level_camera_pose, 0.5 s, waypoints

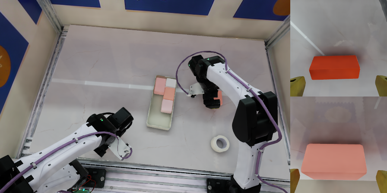R 334 761 325, 53 85 -5, 9 0 100, 89. L -136 756 122, -10 99 6, -63 -2 -77, 85. Camera 802, 1 92 39, 100 -1 0
R584690331553585495509500600089 L466689281490599506437498423085

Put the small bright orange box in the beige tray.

R586682330517599499508500600089 L467692282491599507437500422086
